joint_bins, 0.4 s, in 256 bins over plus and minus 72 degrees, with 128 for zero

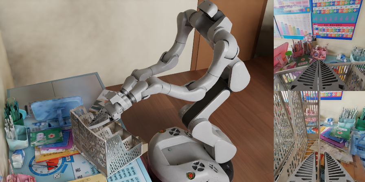R joints -34 3 -20 -78 1 -34 3, 720 21 80, 80 32 -51, 37 -93 0, 27. L joints 28 -2 1 -97 -5 48 16, 805 268 282, 92 19 -34, 20 -98 0, 0. Camera 1011 1470 1319, -29 -77 -56, -93 36 0

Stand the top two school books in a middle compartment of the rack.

128 128 128 128 128 128 128 64 138 124 128 104 128 144 133 0
